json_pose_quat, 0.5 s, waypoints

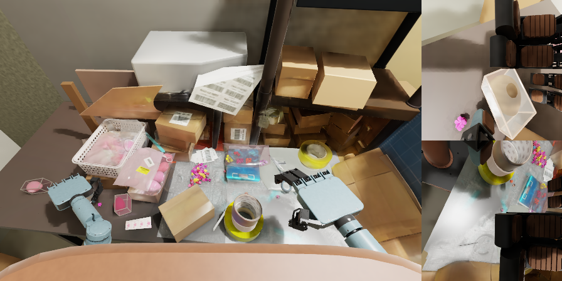R 298 -221 205, -2 1 -100, -99 11 2, 106, tips -76 -55 120, -107 -175 113, -83 -187 109, -14 -82 62, 5 -92 52. L 408 503 25, -16 5 -99, 34 94 -1, 77, tips -76 68 112, -90 155 115, -66 169 113, -12 82 61, 8 92 53. Base. Camera 61 2 748, 66 1 -75, 1 -100 -1
{"right": {"position": [0.298, -0.221, 0.205], "rotation": [0.003, 0.665, -0.746, -0.011], "gripper": 0.106, "thumb": [-0.076, -0.055, 0.120], "index": [-0.107, -0.175, 0.113], "middle": [-0.083, -0.187, 0.109], "ring": [-0.014, -0.082, 0.062], "little": [0.005, -0.092, 0.052]}, "left": {"position": [0.408, 0.503, 0.025], "rotation": [0.081, -0.171, -0.982, -0.010], "gripper": 0.077, "thumb": [-0.076, 0.068, 0.112], "index": [-0.090, 0.155, 0.115], "middle": [-0.066, 0.169, 0.113], "ring": [-0.012, 0.082, 0.061], "little": [0.008, 0.092, 0.053]}, "base": [0.000, 0.000, 0.000]}

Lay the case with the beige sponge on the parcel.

{"right": {"rotation": [0.000, 0.665, -0.747, -0.014], "gripper": 0.109, "thumb": [-0.075, -0.055, 0.119], "middle": [-0.082, -0.187, 0.109], "little": [0.005, -0.092, 0.053]}, "left": {"rotation": [0.088, -0.172, -0.981, -0.009], "gripper": 0.000, "thumb": [-0.071, 0.077, 0.105], "index": [-0.079, 0.132, 0.114], "middle": [-0.052, 0.134, 0.110]}}
